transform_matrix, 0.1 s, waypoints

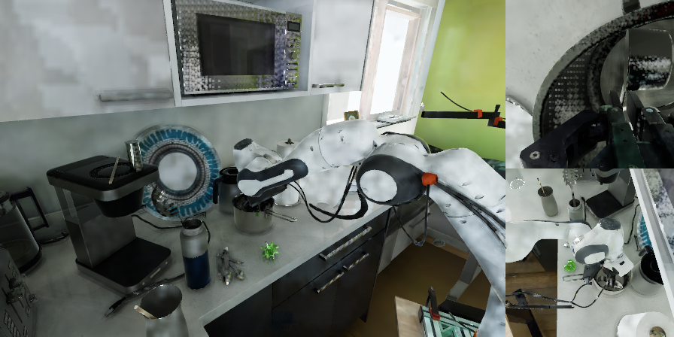R 692 -299 37, -7 -31 -95, 62 73 -28, 13. Camera 331 525 586, 41 -84 -36, -90 -43 -1
matrix: -0.780 0.622 -0.069 0.692 0.610 0.731 -0.307 -0.299 -0.141 -0.282 -0.949 0.037; gripper: 0.013

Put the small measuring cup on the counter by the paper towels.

matrix: -0.768 0.637 -0.065 0.691 0.624 0.721 -0.301 -0.300 -0.145 -0.272 -0.951 0.037; gripper: 0.014
